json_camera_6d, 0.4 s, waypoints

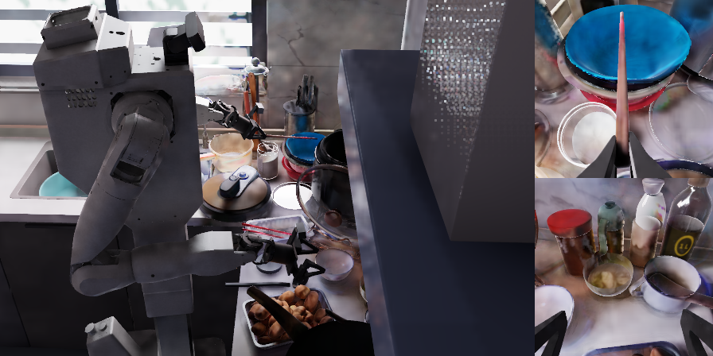R 145 238 1674, 94 21 28, 13 54 -83, 89. L -17 -164 2259, 76 37 54, 28 55 -79, 9. Camera 1356, 0 -83 -56
{"right": {"position": [0.145, 0.238, 1.674], "rotation": [0.327, -0.816, -0.476, 0.131, 0.538, -0.833], "gripper": 0.089}, "left": {"position": [-0.017, -0.164, 2.259], "rotation": [0.589, -0.747, -0.309, 0.285, 0.549, -0.786], "gripper": 0.009}}

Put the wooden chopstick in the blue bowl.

{"right": {"position": [0.144, 0.240, 1.674], "rotation": [0.327, -0.816, -0.476, 0.131, 0.538, -0.833], "gripper": 0.089}, "left": {"position": [-0.010, -0.170, 2.268], "rotation": [0.590, -0.744, -0.313, 0.276, 0.550, -0.788], "gripper": 0.003}}
